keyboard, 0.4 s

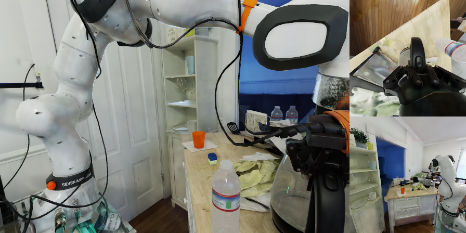R 273 211 290, 8 98 21, -88 -3 47, 40. Camera 385, -1 21 98, 100 5 0

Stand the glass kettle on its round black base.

> x39
